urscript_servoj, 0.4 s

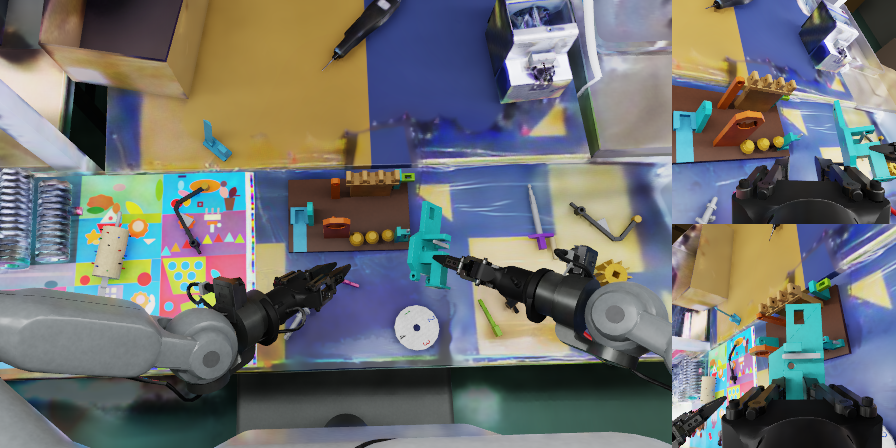R joints 13 -1 -90 126 124 -9 1, 328 -158 190, 41 64 -64, -7 -68 -73, 20. L joints 154 38 -67 -129 -112 -28 -19, 318 12 196, 49 -64 -59, -27 -76 60, 30. Camera 136 23 1135, 26 -1 -96, -3 -100 0
servoj([0.2276, -0.0236, -1.5755, 2.1936, 2.1682, -0.1559, 0.0156]) # right
rq_move(198) # right
servoj([2.6940, 0.6677, -1.1641, -2.2595, -1.9590, -0.4939, -0.3389]) # left
rq_move(168) # left

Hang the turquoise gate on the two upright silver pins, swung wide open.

servoj([0.1712, 0.1375, -1.6152, 2.2233, 2.3000, 0.0879, 0.0407]) # right
rq_move(255) # right
rq_move(171) # left
